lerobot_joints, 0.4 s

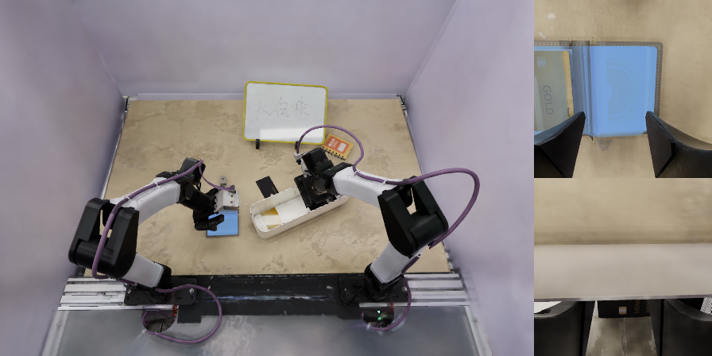R joints 29 96 52 -24 4 4, 289 -156 22, 35 11 -93, 40 -92 4, 54. L joints -18 85 43 -37 32 65, 217 166 33, -3 -56 -83, -100 -4 6, 63. Camera -159 13 957, 49 -1 -87, -1 -100 1
{"right_j1.pos": 29.1, "right_j2.pos": 95.6, "right_j3.pos": 52.3, "right_j4.pos": -24.4, "right_j5.pos": 4.3, "right_j6.pos": 4.2, "right_grip.pos": 61, "left_j1.pos": -18.3, "left_j2.pos": 85.1, "left_j3.pos": 42.9, "left_j4.pos": -36.8, "left_j5.pos": 32.0, "left_j6.pos": 65.3, "left_grip.pos": 72}

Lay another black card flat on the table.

{"right_j1.pos": 29.3, "right_j2.pos": 92.3, "right_j3.pos": 55.8, "right_j4.pos": -31.3, "right_j5.pos": 3.7, "right_j6.pos": 4.7, "right_grip.pos": 55, "left_j1.pos": -18.3, "left_j2.pos": 85.1, "left_j3.pos": 42.9, "left_j4.pos": -36.8, "left_j5.pos": 32.0, "left_j6.pos": 65.3, "left_grip.pos": 72}
